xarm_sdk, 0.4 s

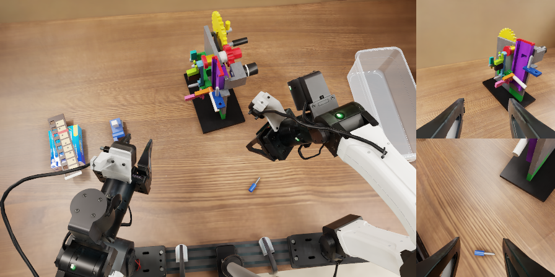R 234 -80 166, 18 57 -80, 74 -62 -27, 43. L 217 172 246, 93 -33 -14, -33 -94 0, 44. Camera -41 47 891, 37 -2 -93, -8 -100 -1
right.set_servo_cartesian([233.5, -80.1, 166.3, -161.1, -32.6, 39.7])
right.set_gripper_position(384)
left.set_servo_cartesian([216.8, 172.0, 246.1, 178.6, -82.2, -18.1])
left.set_gripper_position(393)

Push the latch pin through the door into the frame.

right.set_servo_cartesian([214.5, -75.3, 139.2, -173.8, -26.7, 63.7])
right.set_gripper_position(347)
left.set_servo_cartesian([216.8, 171.8, 246.2, 178.1, -82.2, -17.6])
left.set_gripper_position(397)
